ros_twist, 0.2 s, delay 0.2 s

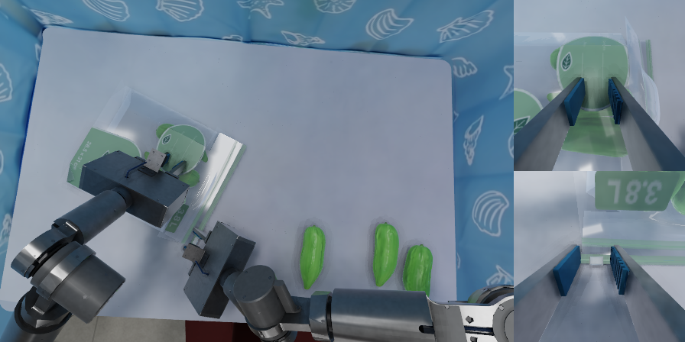R 324 131 17, 29 51 -81, 87 -49 1, 35. L 494 162 69, 44 -24 -86, -49 -87 0, 29. Camera 402 12 637, 12 -4 -99, -5 -100 4

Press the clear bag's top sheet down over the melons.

right_twist: {linear: {x: -0.009, y: -0.004, z: 0.003}, angular: {x: 0.00, y: 0.01, z: 0.00}}
right_gripper: {position: 0.036}
left_twist: {linear: {x: 0.000, y: 0.000, z: 0.000}, angular: {x: 0.00, y: 0.00, z: 0.00}}
left_gripper: {position: 0.030}
